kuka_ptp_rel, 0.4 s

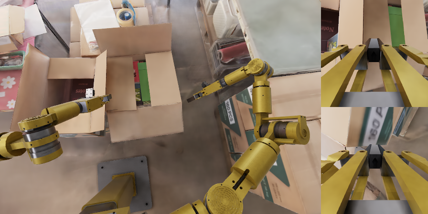R joints -33 17 47 -50 103 104 -26, 467 -527 273, -5 52 -85, 31 -80 -51, 0. L joints -17 109 0 -52 -82 80 -87, 487 -93 427, 43 -26 -87, -8 -96 25, 0. Camera 228 -247 1139, 24 -11 -96, -15 -99 8

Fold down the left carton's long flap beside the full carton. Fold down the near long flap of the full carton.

R: PTP_REL {A1 -15.65, A2 3.52, A3 17.77, A4 14.01, A5 -0.74, A6 12.20, A7 -14.02}
